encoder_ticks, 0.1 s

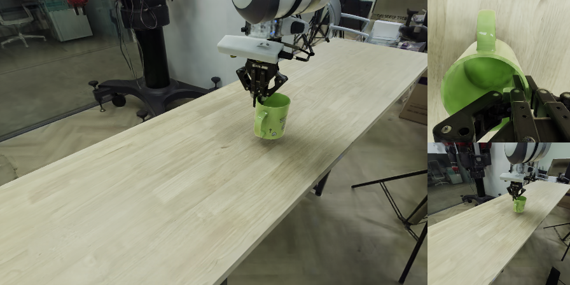R joints -4 35 -8 -113 8 146 65, 599 -126 107, 0 1 -100, 99 15 0, 7. Camera 286 338 413, 57 -54 -62, -70 -71 -4
2008,2441,1953,768,2138,3714,2783,7

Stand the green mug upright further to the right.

1996,2433,1963,767,2150,3715,2769,0
